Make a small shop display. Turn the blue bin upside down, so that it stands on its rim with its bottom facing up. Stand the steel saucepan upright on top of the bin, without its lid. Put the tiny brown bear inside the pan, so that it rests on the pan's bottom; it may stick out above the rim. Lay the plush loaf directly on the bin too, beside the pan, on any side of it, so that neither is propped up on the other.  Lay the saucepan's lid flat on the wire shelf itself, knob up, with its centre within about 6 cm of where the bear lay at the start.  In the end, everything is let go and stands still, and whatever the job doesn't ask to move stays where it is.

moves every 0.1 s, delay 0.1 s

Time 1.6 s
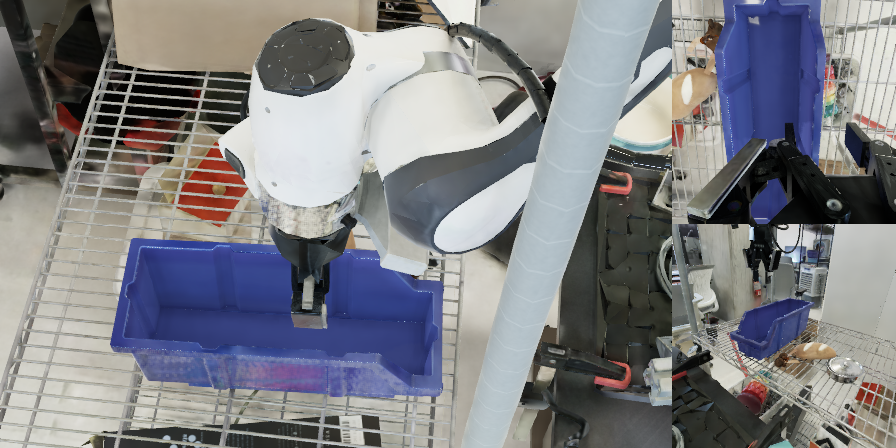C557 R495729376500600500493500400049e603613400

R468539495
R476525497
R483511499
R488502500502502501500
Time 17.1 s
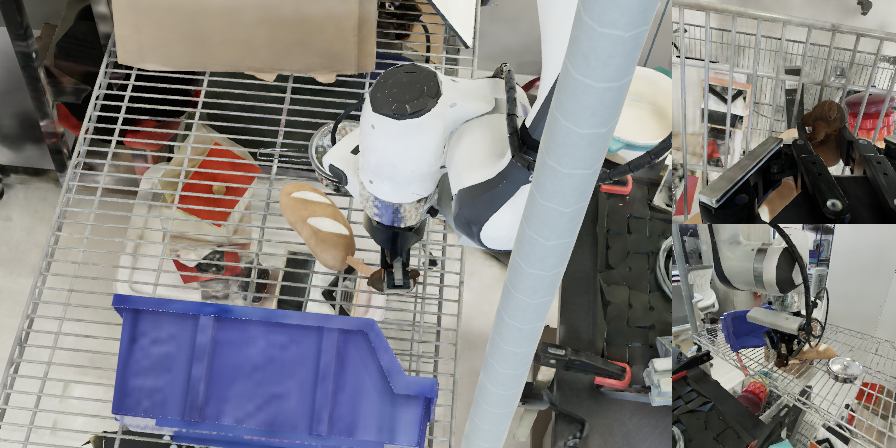C557 R520781414500600500502500400030e592626415

R493447498
R479435496500501499490
R467429496
R449443496500502498490
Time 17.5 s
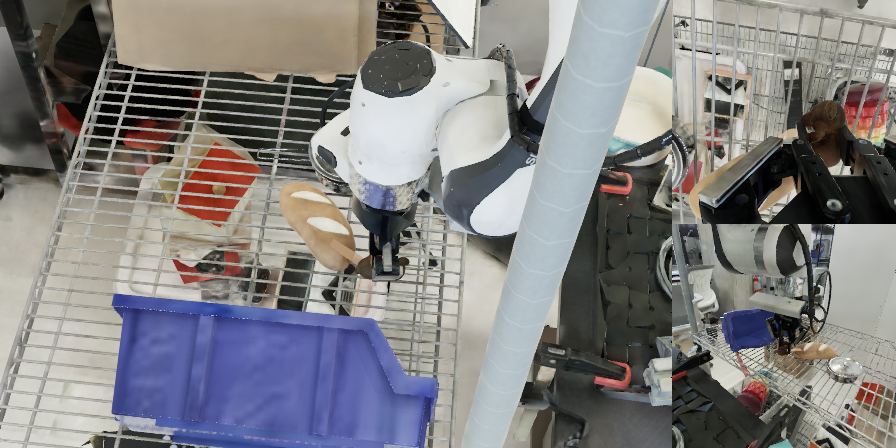C557 R515770413498600499502500400030e595621413

R436460495500503498490
R434490495500503497490
R434515494500504497490
R445537495499504497490
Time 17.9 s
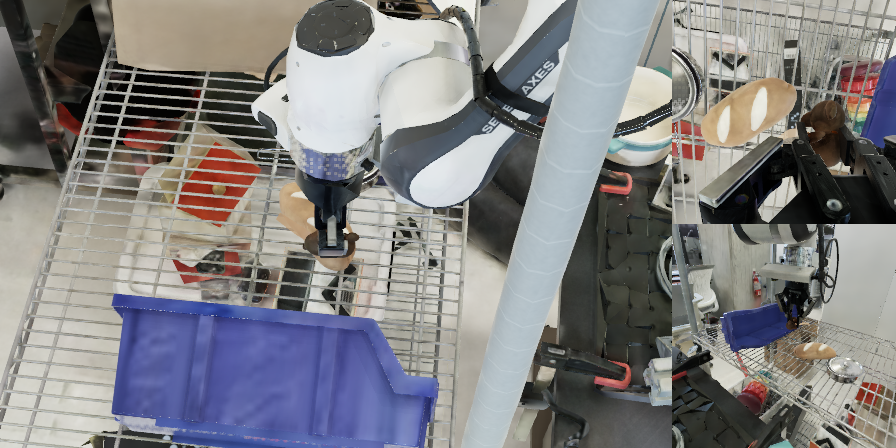C557 R498756411498600500501500400029e595621411

R455549499500504497490
R467550503500504497490
R476545505501504498490
R482536505501503498490
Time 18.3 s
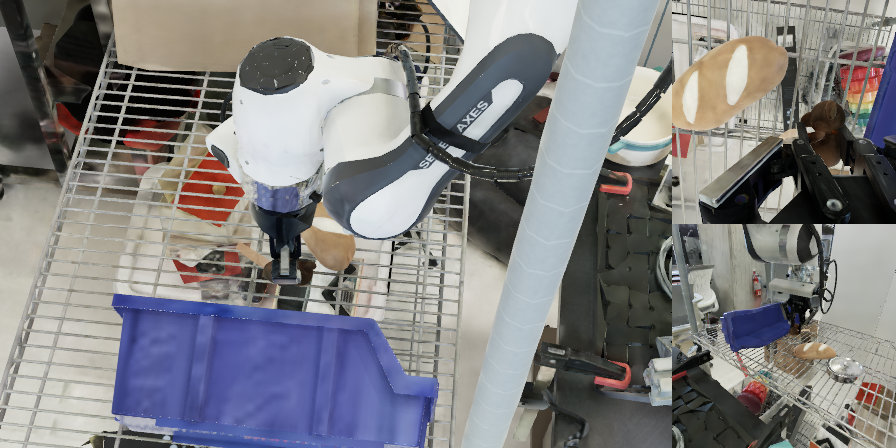C557 R488767409499600499500499400029e586633411

R486529505502503499490
R488523505502503500490
R489519506502503500490
R490512506502502500490
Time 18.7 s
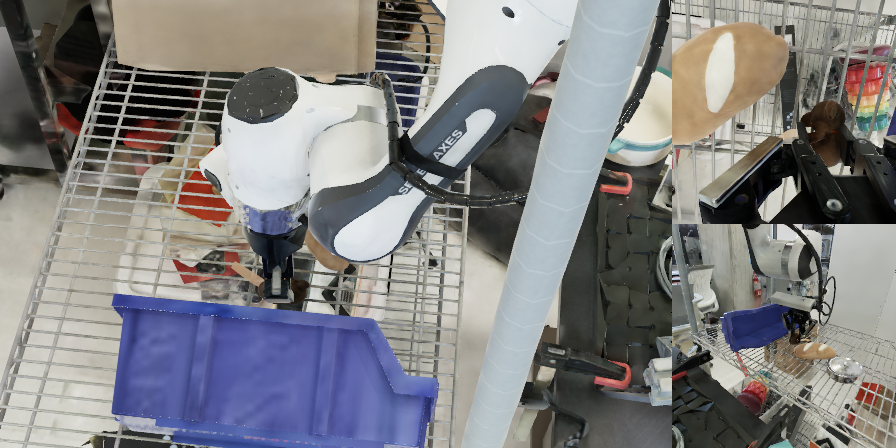C557 R486779409501600498499498400029e581642411

R491506506502502501490
R491502506502502501490
R492500506502502501490
R493500506502502500529
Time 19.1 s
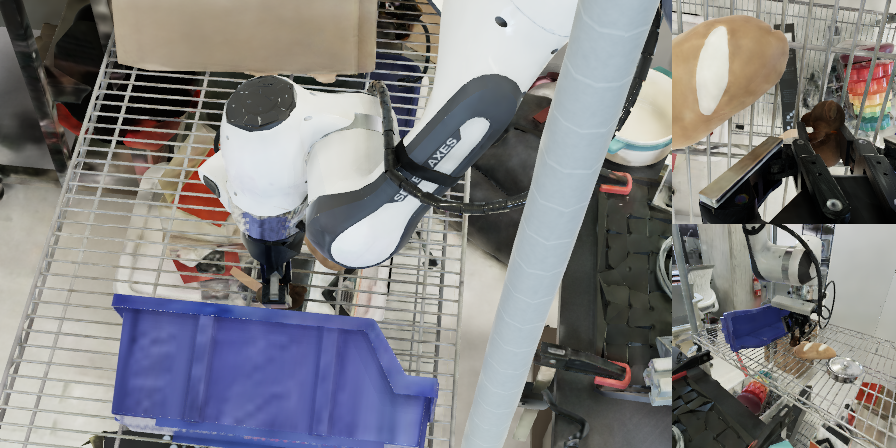C557 R485781409501600498499498400029e580644411

R494501506502502500529
R495502506502502500529
R497502504502501500520
R499501502501501499511
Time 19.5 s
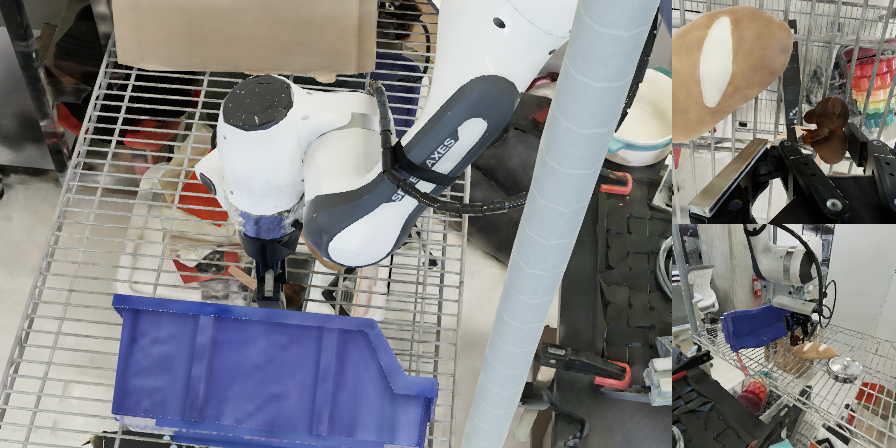C557 R484781410500600499497499400051e579645412

hold
hold
R502499500
R502499500
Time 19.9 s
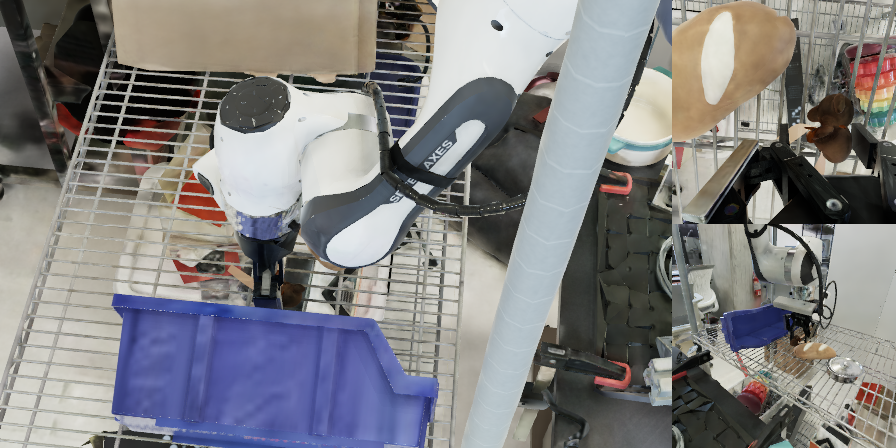C557 R483781411500600500496500400058e579646412

R502499500
hold
hold
hold
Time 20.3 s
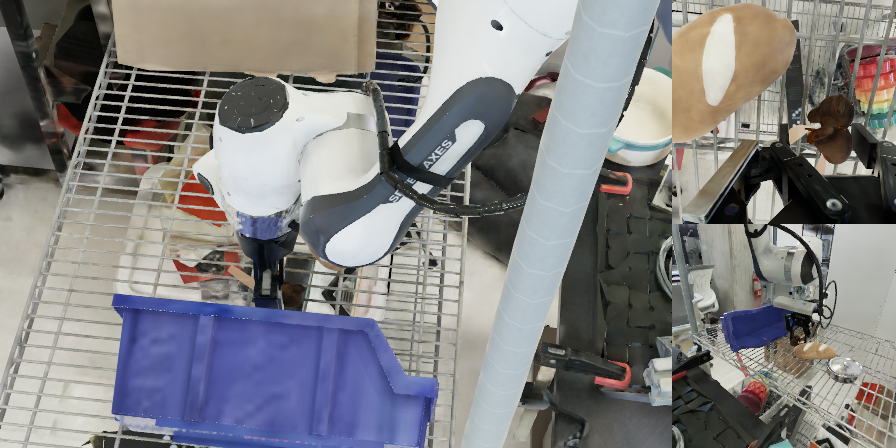C557 R484781411500600500496500400058e579645412

R501488499
R501477499
R503455497
R506436494
R513420487502501500500
R522411481502501499500
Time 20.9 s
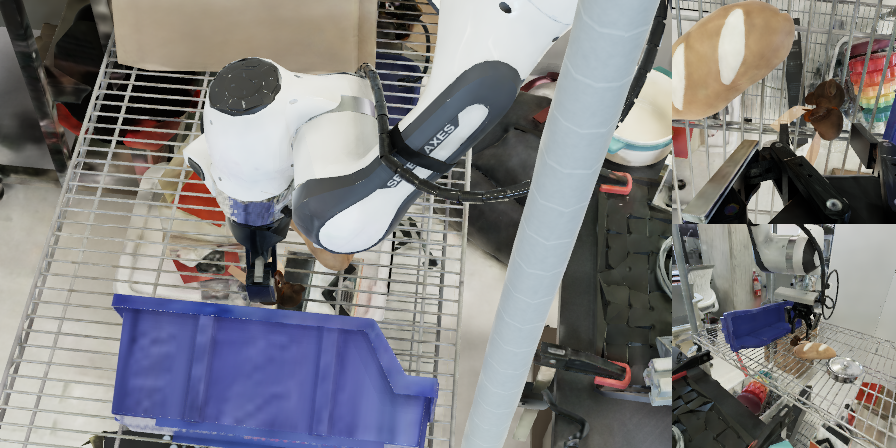C557 R481771411500600501497501400058e582640411

R534412472503502498512
R541415465504503498512
R550425457505503498520
R555433452505504498511
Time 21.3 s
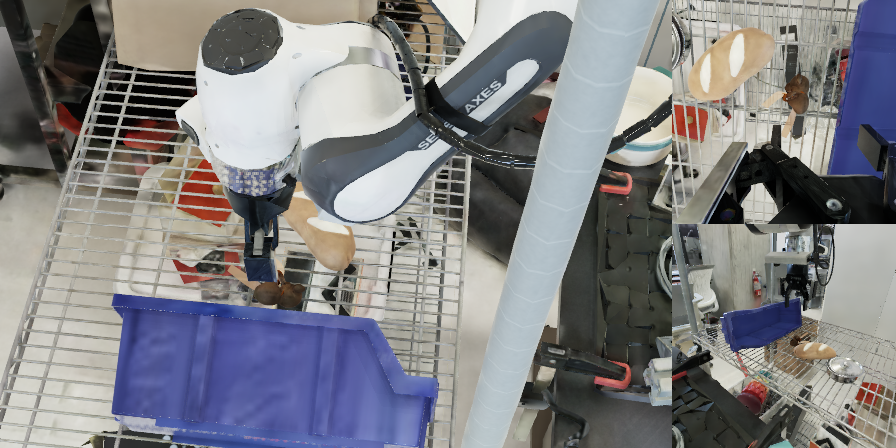C557 R485746403501600505495505400070e591625406

R561446446506504498517
R564456443506503499508
R567473440506503499508
R568487439506503499500
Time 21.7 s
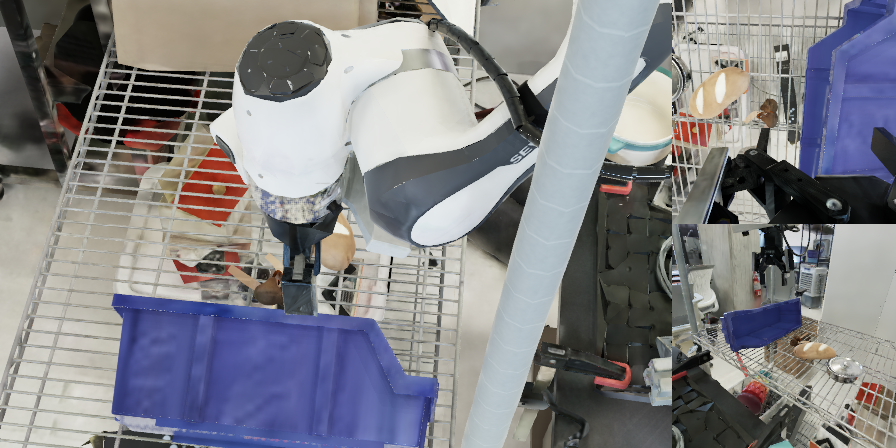C557 R498729385503599510491511401087e602613397

R566507442506503499500
R563523445505502500500
R551535458504501500500
R539542468
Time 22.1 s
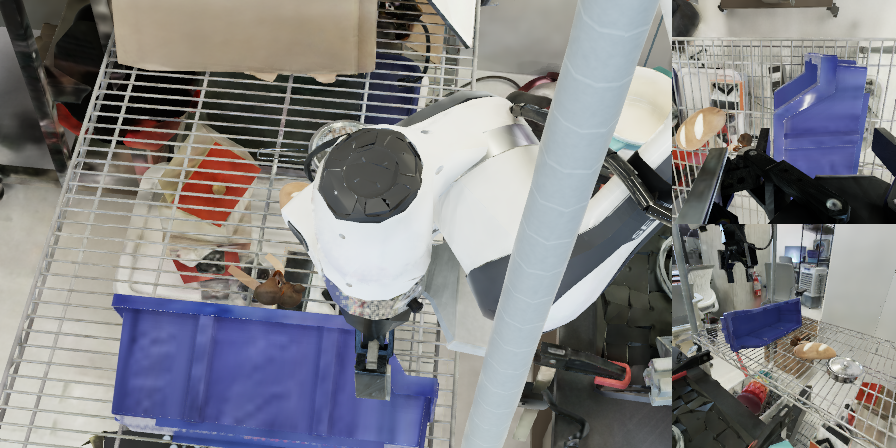C557 R513729367505599516489516402088e610608391

R525536482
R514530490
R507519495
R503511497
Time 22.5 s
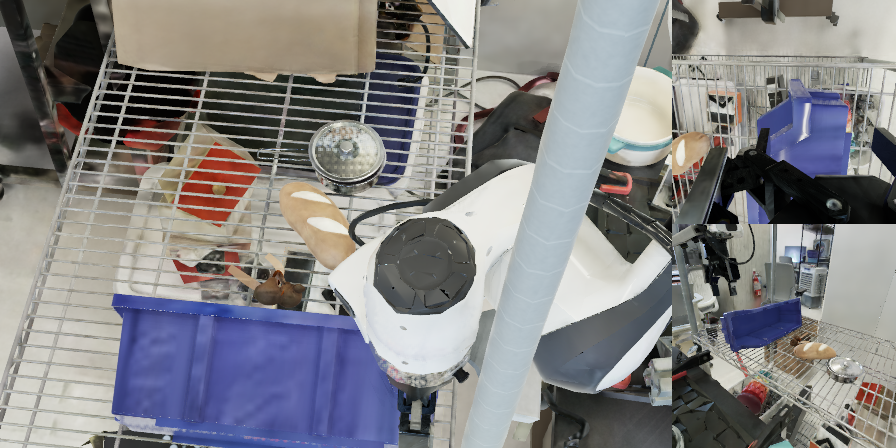C557 R523740359506598519489520403088e609608388

R502505498
R501503498
R502503498
R502503498
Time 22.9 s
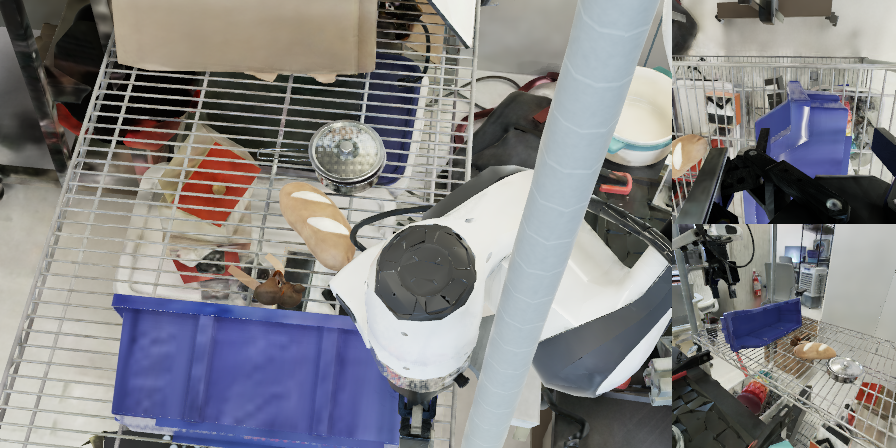C557 R523742359506598519489519403088e608609388

R502503499
R503501500
R502500501
R501498502
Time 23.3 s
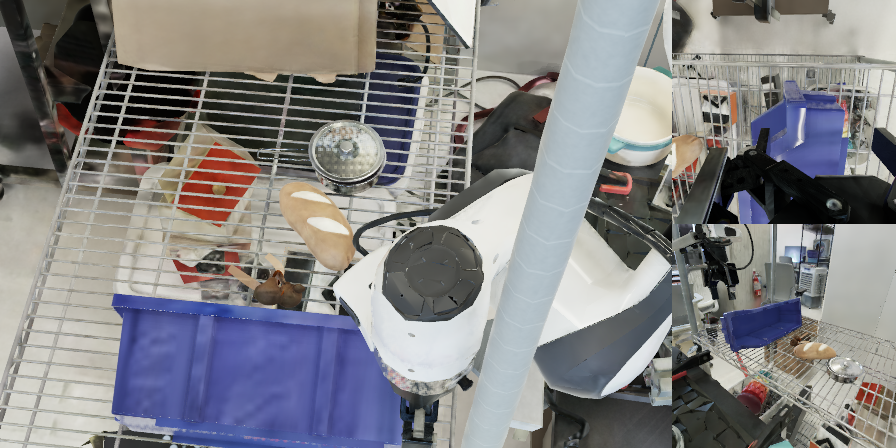C557 R523743358505598518489518402088e608609388

R501497502
R500497502
R501497501
R501498500
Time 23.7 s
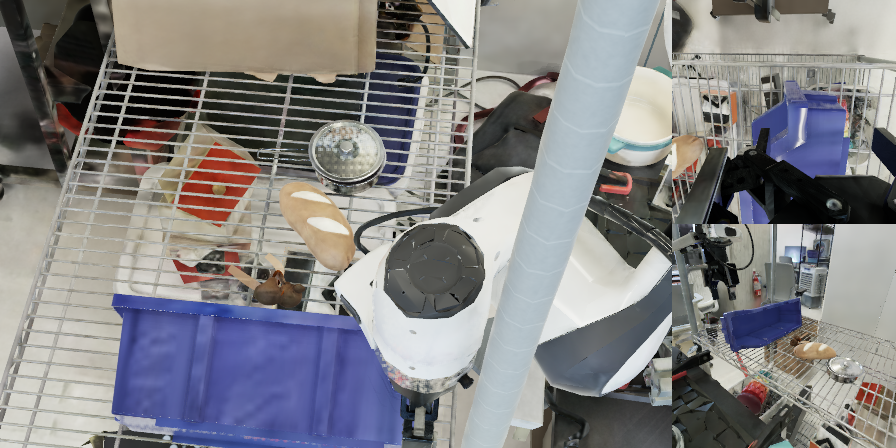C557 R523743358504598518489518402088e608609388

hold
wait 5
R498507500
R496514500500501499500
R496521499
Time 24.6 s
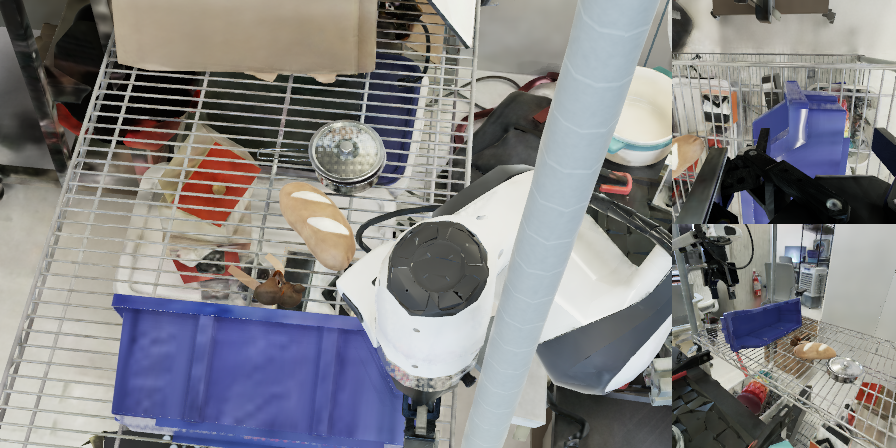C557 R523743358504598518489518402088e609609388

R495527498501502499500
R494530498
R493530497
R492529496
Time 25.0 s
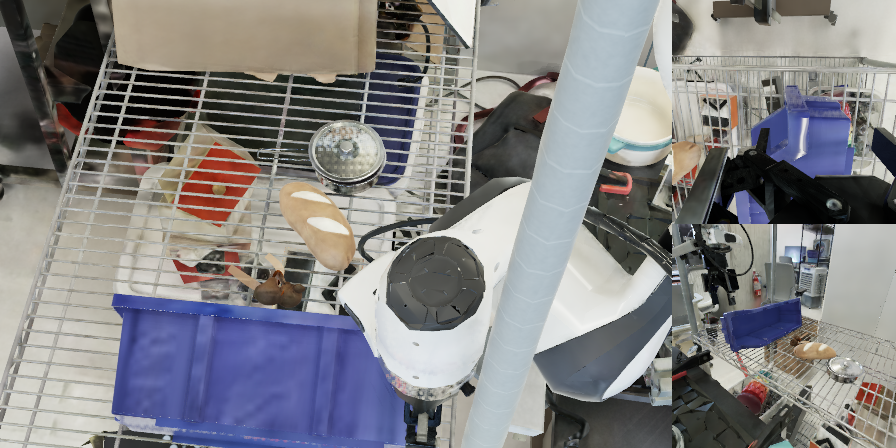C557 R524748359505598518488519402088e606610388

R492528496
R491527496
R491527496
R492525498
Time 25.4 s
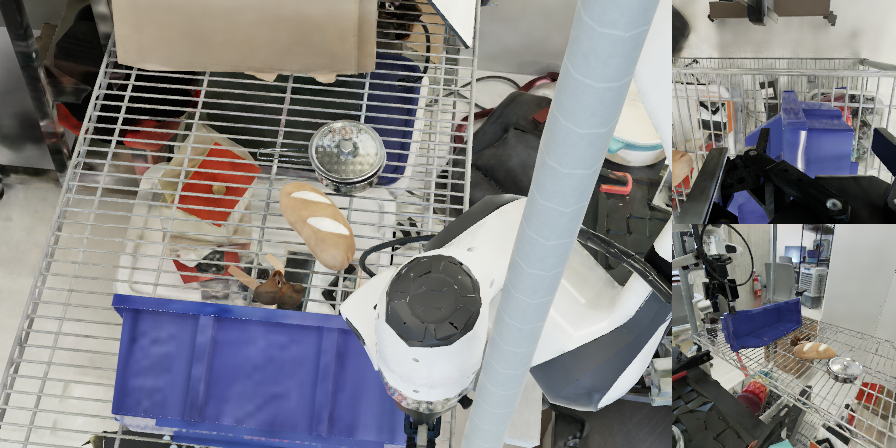C557 R525754359506598518488518402088e603613388

R493524499
R493518499
R492513498
R492509498
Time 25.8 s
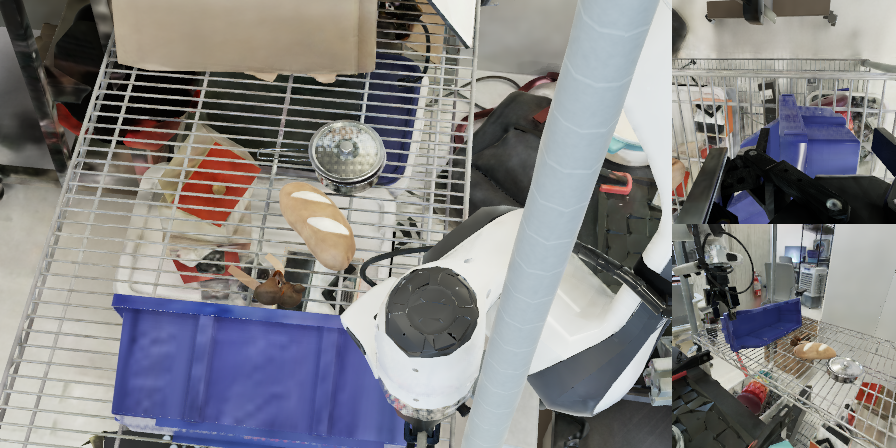C557 R525759359506598518488518402088e600615388

R491507497
R491506497
R492506497
R493506497
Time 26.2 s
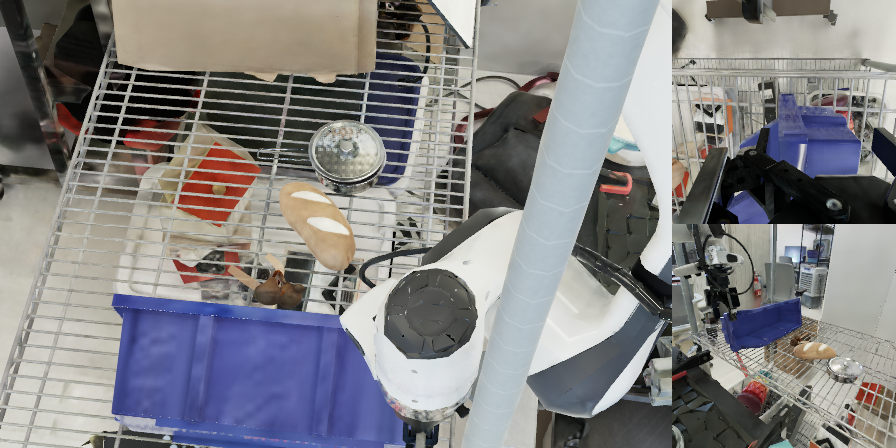C557 R525760359506598518488518402088e600616388

R495506498
R497504499
R498501501
R500499501
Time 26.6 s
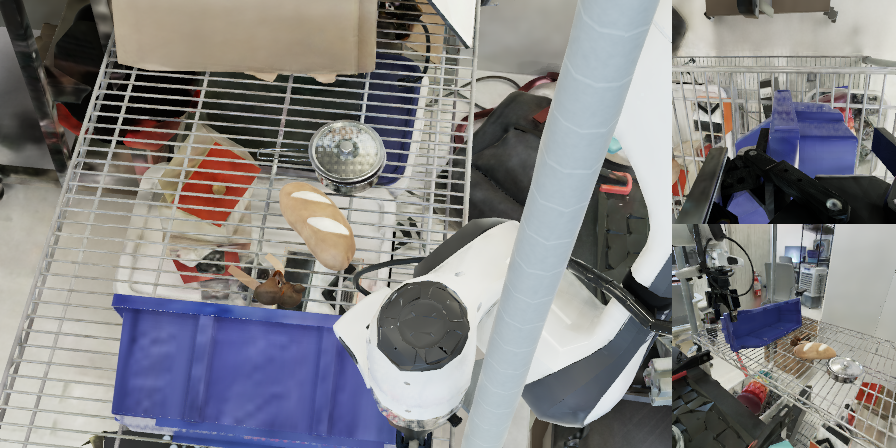C557 R523761358505598519487519403088e598617386

R501498501
R501498501
R502498501
R502498501
R502498501
R502498501
R502498501
R502498501
R502498501500500500460
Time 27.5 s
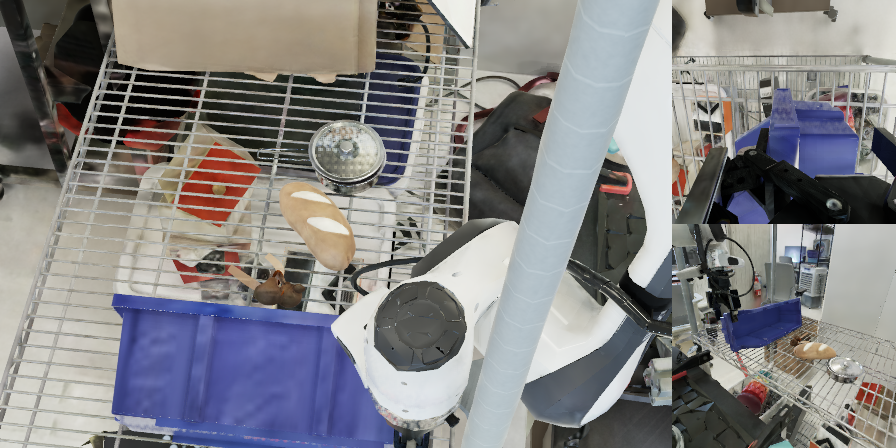C557 R523762358505598518487519403088e598618386

R502499501500500500460
R502499501500500500460
R502499501500500500460
R502490501499500500460
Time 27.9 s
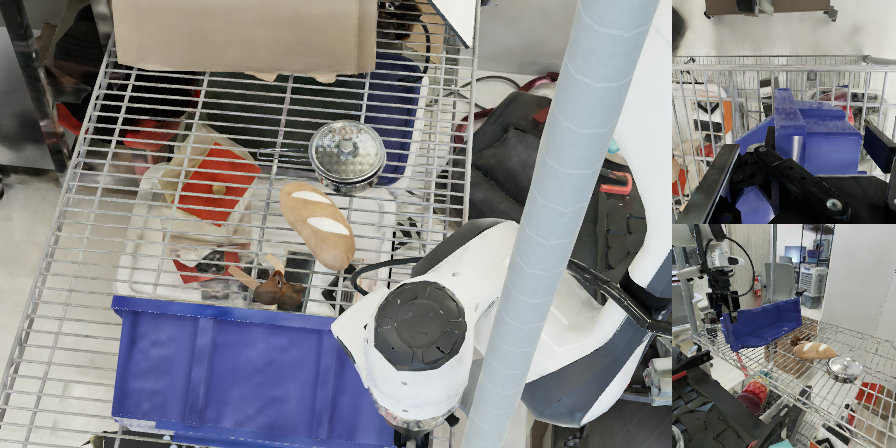C557 R522761358505598519487519403077e598617386

R502480501499500500460
R502472500490500501490
R502466499482500502490
R502463501472500504490
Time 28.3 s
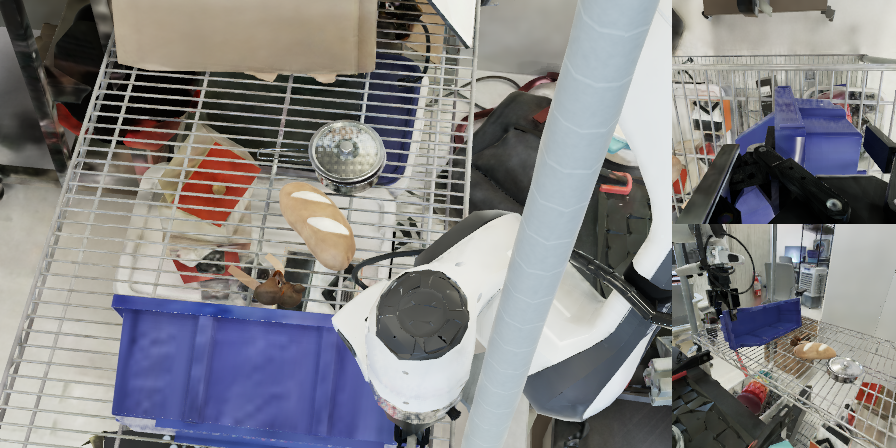C557 R522758358505599515486515402078e600615388

R502464503467499505490
R503467505464499506490
R503470505464499507490
R502475504464499508490
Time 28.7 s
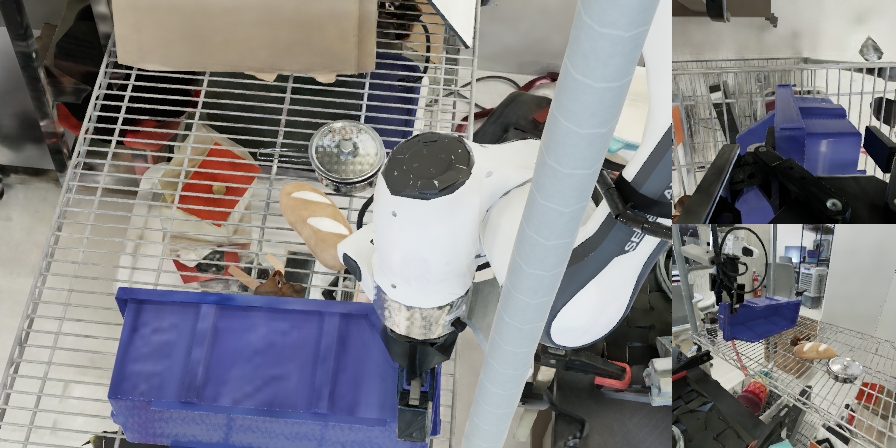C557 R523749358502598482485482403077e607610399

R500478502464499508490
R498483501464499508490
R495486500463499508490
R492490498462499508490
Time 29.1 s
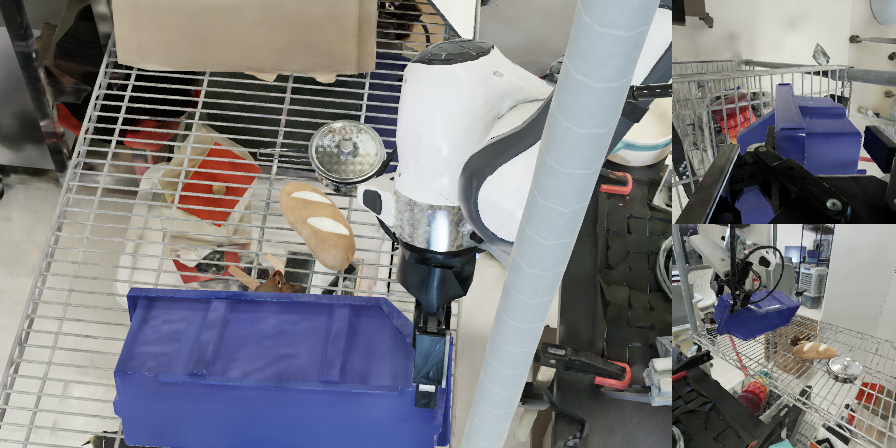C557 R526744361497586449487449415077e611609412

R489492496460499508490
R486496495458500508490
R483497494456501508490
R480502494455501507490
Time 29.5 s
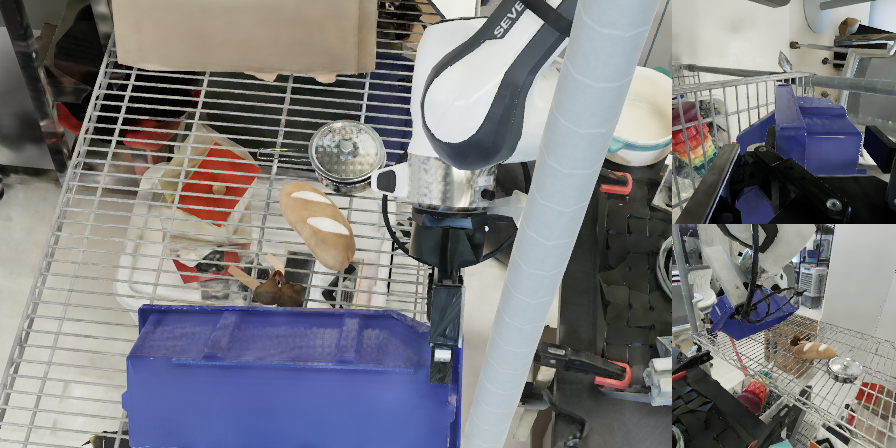C557 R529745363495565424491424436077e610616430

R477506495455502508490
R475510497460503507490
R475514498464503507490
R476515499474503506490
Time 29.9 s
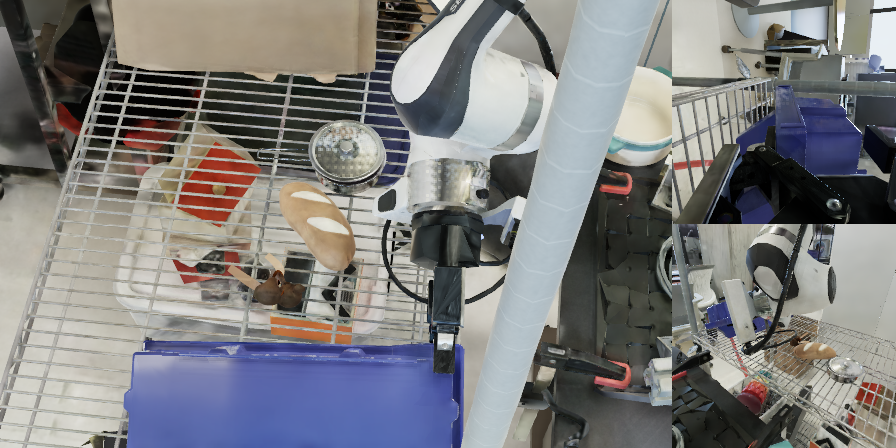C557 R529748363493532406494405468077e606635449

R479515499483502505490
R482513499490501504490
R485511500494501502490
R487507501496500501490
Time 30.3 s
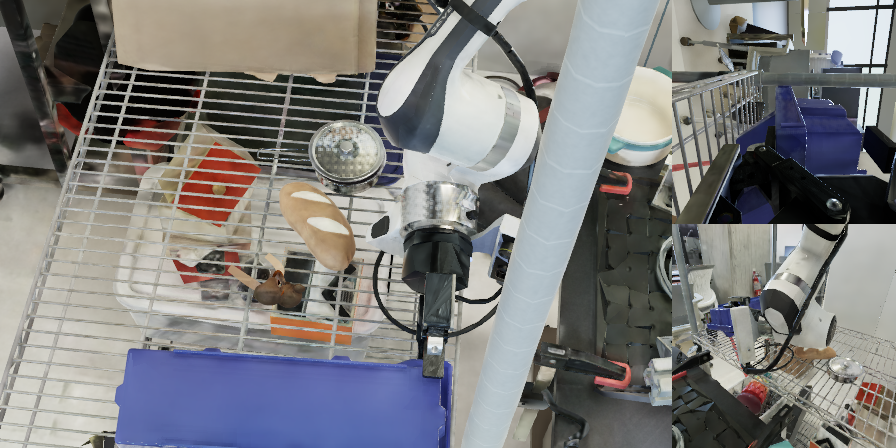C557 R527753362491517402497401483077e604650456

R489505502
R490507504498500500514
R491509507498500500512
R492511509498500500512
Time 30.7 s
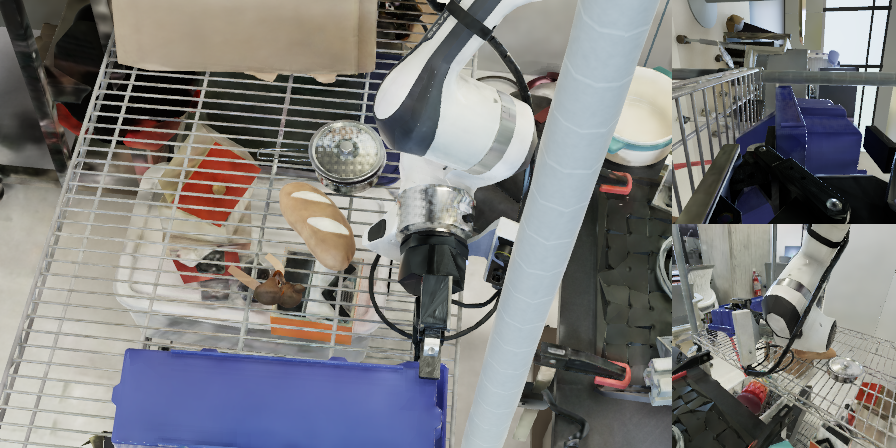C557 R526754363491515402499401485080e603653457

R492513511498500500505
R492512510
R493511510
R493508506
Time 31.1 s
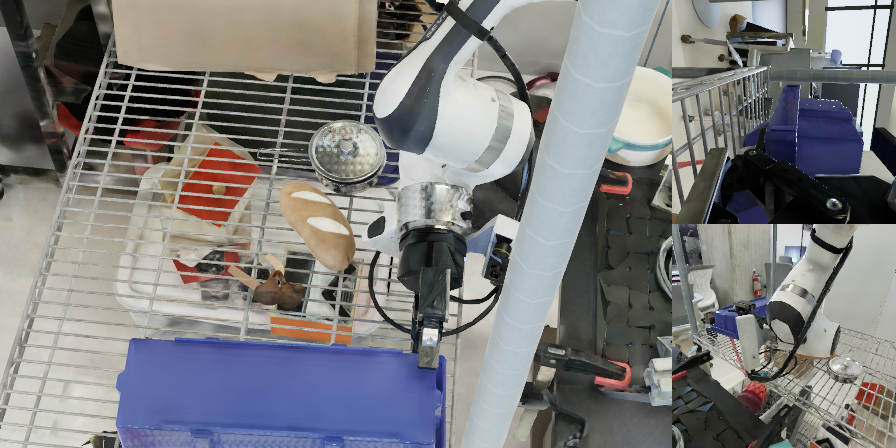C557 R526757365490516402498401484088e603654457

R493506504
R493503501
R493502501
R493502501
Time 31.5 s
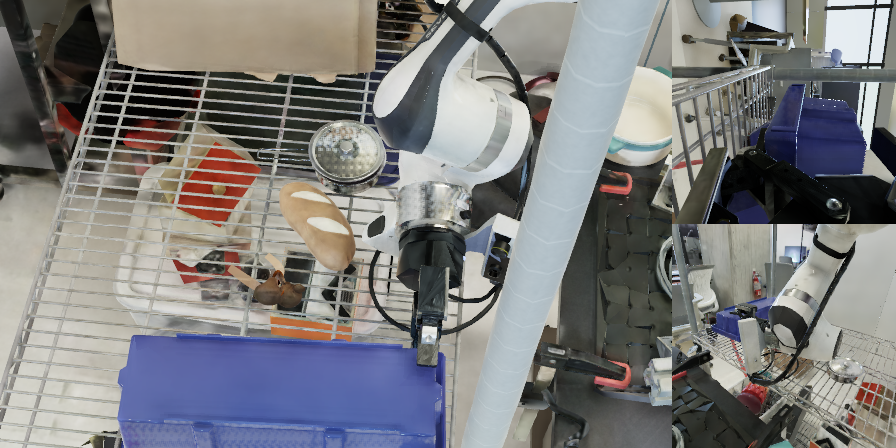C557 R526759367490515402498401485088e603656458

R493502501
R493502500
R494502500
R496502500
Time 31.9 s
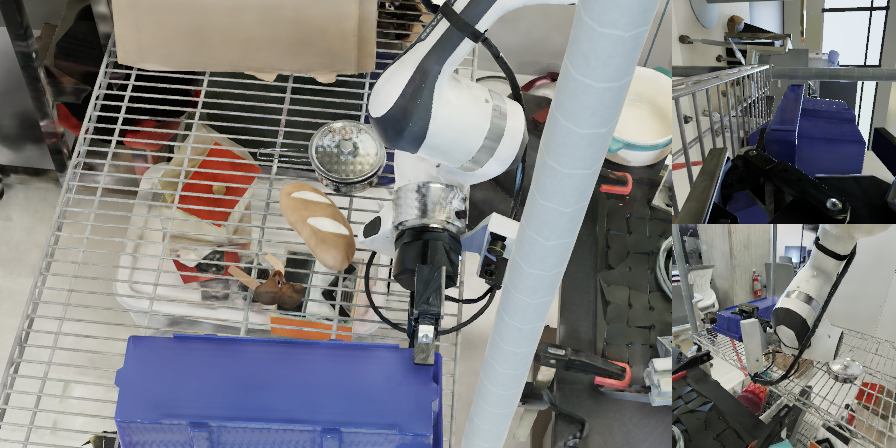C557 R525759367491514401498401486088e602656457

R498502500
hold
hold
hold
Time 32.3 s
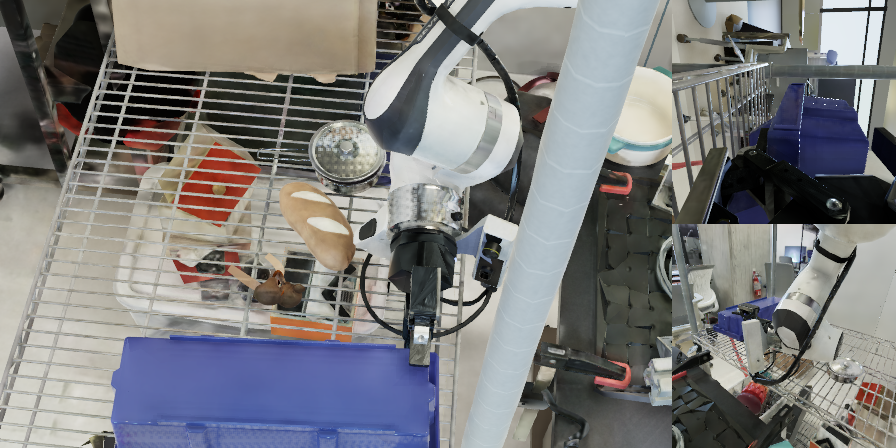C557 R524759367491513401499401487088e601658457

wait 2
R507501507
R513503514
R515502527
R516499539
R514498549
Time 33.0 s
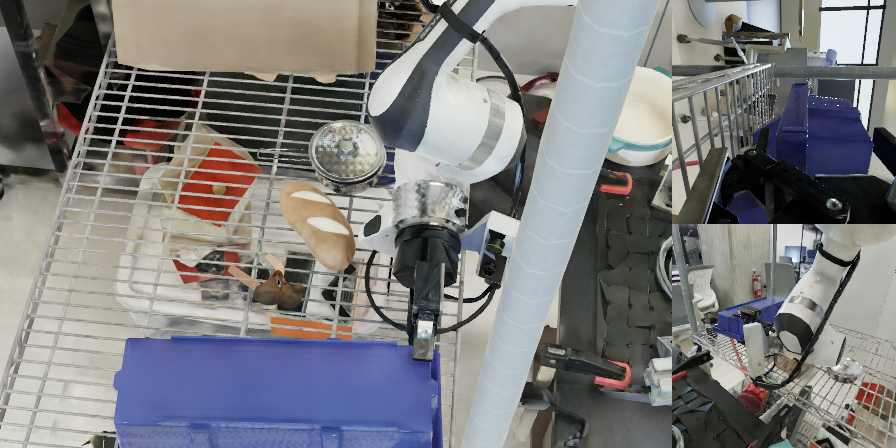C557 R525760370490512401498401488088e603658458

R512497554
R508493550
R506488544
R498485541509502495500
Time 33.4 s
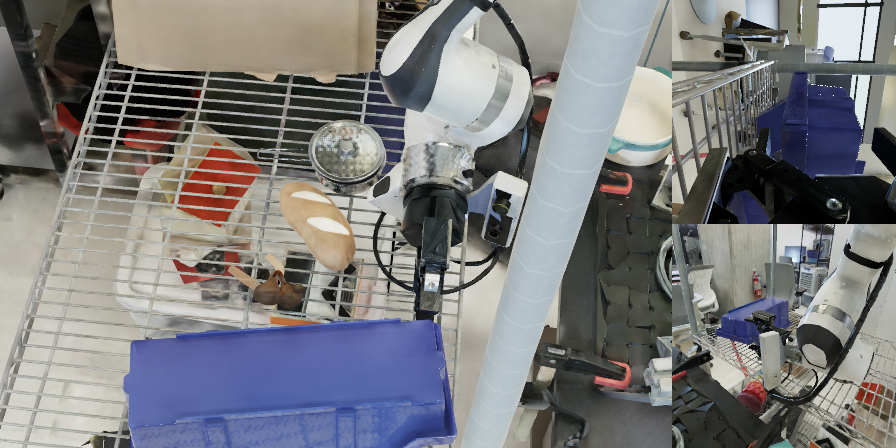C557 R527760384488512401499401488088e607656461

R491483541516505491500
R486485540524509486500
R483487539531512482500
R485489533534515480500
